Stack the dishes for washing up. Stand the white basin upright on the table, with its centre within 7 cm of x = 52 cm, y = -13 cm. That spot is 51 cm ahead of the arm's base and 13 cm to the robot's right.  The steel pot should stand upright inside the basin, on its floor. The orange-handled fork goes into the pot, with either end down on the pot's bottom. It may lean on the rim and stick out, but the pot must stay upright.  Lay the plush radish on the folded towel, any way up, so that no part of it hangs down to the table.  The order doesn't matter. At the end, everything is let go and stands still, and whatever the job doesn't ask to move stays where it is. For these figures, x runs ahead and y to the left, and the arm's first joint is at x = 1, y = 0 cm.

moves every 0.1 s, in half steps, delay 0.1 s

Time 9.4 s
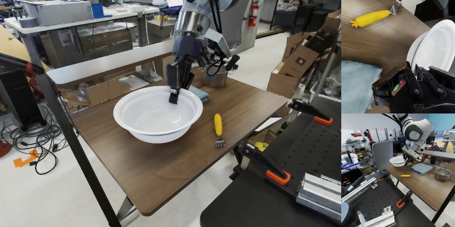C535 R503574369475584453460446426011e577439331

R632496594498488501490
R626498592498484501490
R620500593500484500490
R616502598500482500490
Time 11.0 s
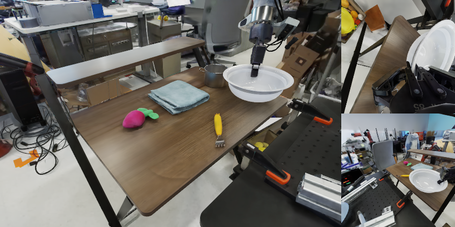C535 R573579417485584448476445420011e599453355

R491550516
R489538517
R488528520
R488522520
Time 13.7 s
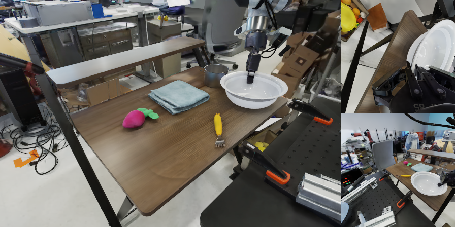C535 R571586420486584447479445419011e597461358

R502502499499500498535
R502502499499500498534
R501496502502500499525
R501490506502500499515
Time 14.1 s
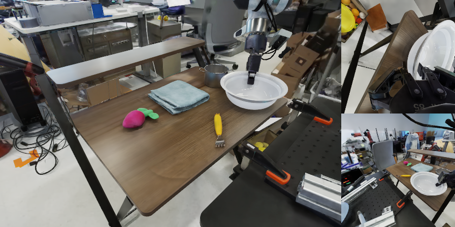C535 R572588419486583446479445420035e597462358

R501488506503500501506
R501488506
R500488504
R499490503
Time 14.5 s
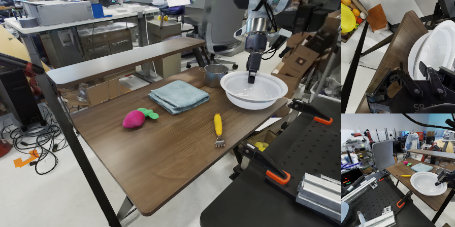C535 R572587419486584447478445419046e597462358

R500494500
hold
R503500496
R502502495
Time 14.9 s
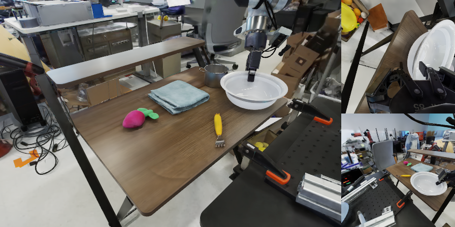C535 R572586420486584448479446419046e597461358

R507482508
R509462520
R514426542505502497500
R520396560511502494500
R514398558514502492490
R503410546518502490490
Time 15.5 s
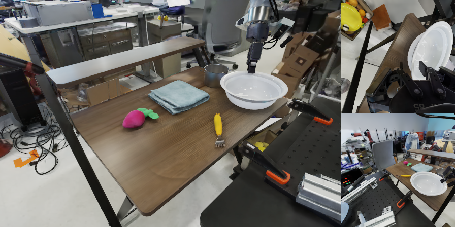C535 R573578427486587452478450416044e598458357

R460456515527504487494
R423498488539506483500
R378518469552508478500
R352518456559508474500
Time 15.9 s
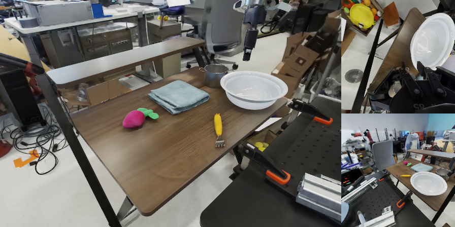C535 R566570433488594467473465410036e596450351

R361500460553508475500
R380482468546508479500
R425476484532506487500
R461478499520506491500
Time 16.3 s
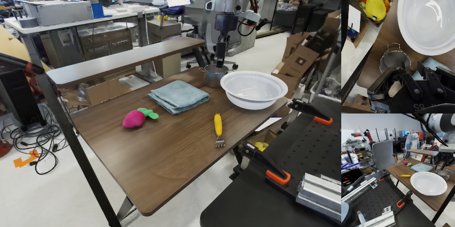C535 R542572428497600493468492406036e583443340

R495486507511504494500
R510492510506504494500
R514496508
R511498503
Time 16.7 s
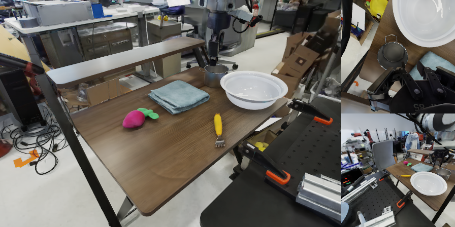C535 R538570428499600499466498406036e580441337

R504498500
R504498498
hold
hold
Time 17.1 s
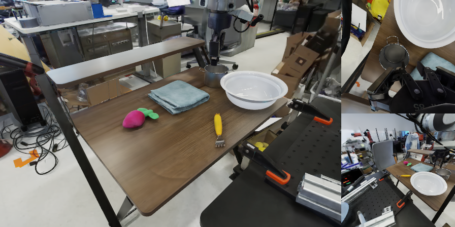C535 R539570429500600500466500406036e580441337

hold
hold
hold
hold
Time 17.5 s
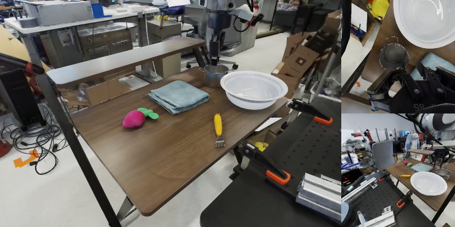C535 R539570428501600500466500406036e580441336

hold
R501522502
R503542501
R503556501
R499564503
R493562504
R489554506
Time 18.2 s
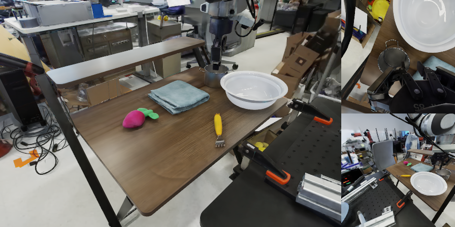C535 R541575428502600501465501406036e579443337

R488546507
R486536508
R485532510498500505500
R485532510498500505500
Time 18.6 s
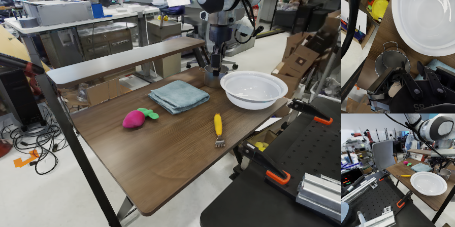C535 R542579427503600501466502406036e578445338

R485534510497500506500
R485536510497500506500
R486530512497500506500
R484526513497500506500
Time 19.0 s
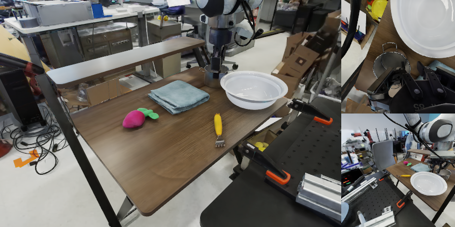C535 R542582427503600501466502406036e578446339

R483520514498500505500
R481518515499500507500
R481516515499500507464
R482516512497500506464
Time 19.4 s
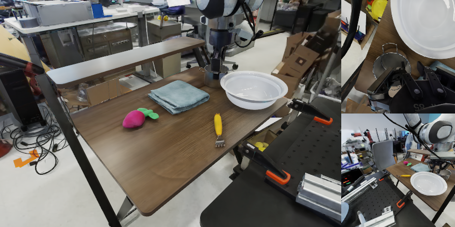C535 R542583427503600501466502406034e578447339

R485516510497500506468
R491512509497498504477
R496508505498498501487
R497502499498498501495
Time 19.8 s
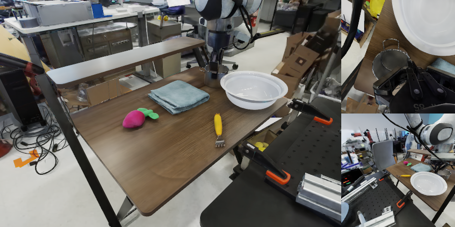C535 R540584429500600501465501406005e578449341

R499504494497498499495
R501502493497498499495
R502502492
R501502493
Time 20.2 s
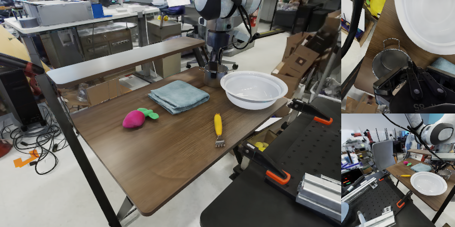C535 R540584429500600501466501406005e578449341

R501504493
R501502493
R501502493
R502502495
R502502495
R502502495
R502504495
R502504495
R502502495
R502502495
R502484495
R502464495
R502432495
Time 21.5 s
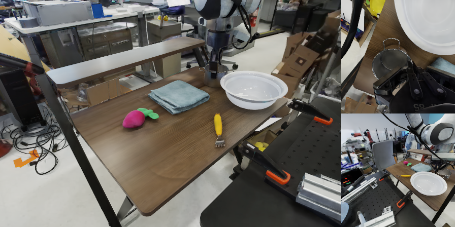C535 R539584429500600500466500406005e578449341

R503400496
R501368502
R505346504
R515354498506504499495
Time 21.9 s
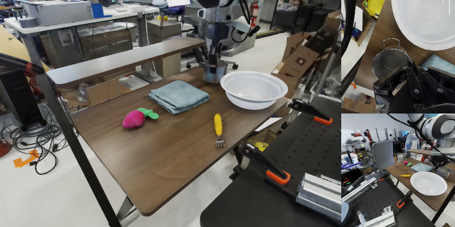C535 R538576428499600497467497406005e580445339

R524372494507506496495
R546404459506518494495
R564428426505530493495
R580450392505546493495
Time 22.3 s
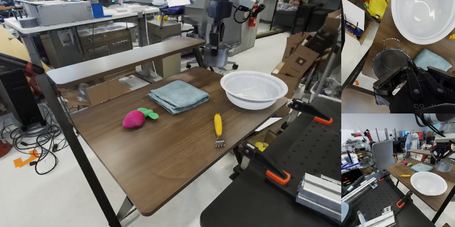C535 R538561427498600497464496407005e583436334

R588462374508556493495
R590474366509560495495
R592482360510562497495
R584494376511554499495
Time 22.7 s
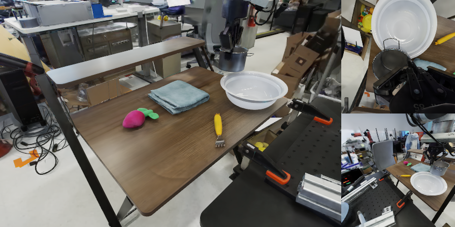C535 R548560411500600495441496419005e587427325

R575504392511544499495
R553506427512530500495
R534506458512520500495
R519494485512512500495
